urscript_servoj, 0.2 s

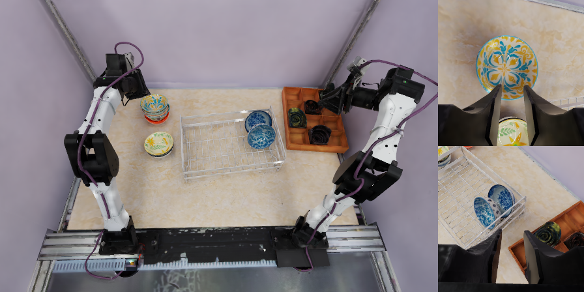R joints -32 104 117 -83 -70 -68, 383 -364 338, 59 74 -32, 78 -63 -2, 30. L joints 1 116 110 -37 8 -14, 542 277 203, 72 -14 -68, 8 -96 28, 25. Camera -137 7 924, 51 -3 -86, -3 -100 2
servoj([-0.5584, 1.8109, 2.0468, -1.4524, -1.2291, -1.1897]) # right
rq_move(172) # right
servoj([0.0148, 2.0220, 1.9154, -0.6378, 0.1455, -0.2503]) # left
rq_move(185) # left

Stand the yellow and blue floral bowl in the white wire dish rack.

rq_move(171) # right
servoj([0.1046, 2.1604, 2.0976, -0.8103, 0.2244, -0.2842]) # left
rq_move(184) # left
